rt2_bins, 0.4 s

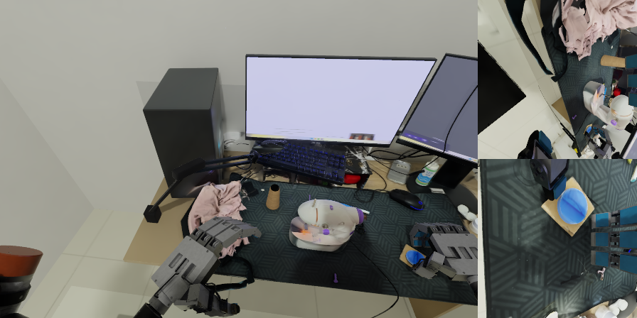R 456 -561 26, 5 -10 -99, -76 64 -10, 63, tips -99 -56 141, -115 -134 144, -87 -150 140, -61 -167 137. L 344 23 155, 0 -42 -91, 99 -10 5, 145, tips -105 36 147, -158 206 126, -127 221 126, -95 235 127. Base. Camera 128 1 744, 75 1 -66, 0 -100 -1

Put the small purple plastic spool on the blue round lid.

0 126 132 147 127 128 128 212 129 119 122 146 154 117 145 154 116 144 155 115 128 128 128 128 128 128 1 128 128 128 128 128 128 128 128 128 128 128 128 128 128 128
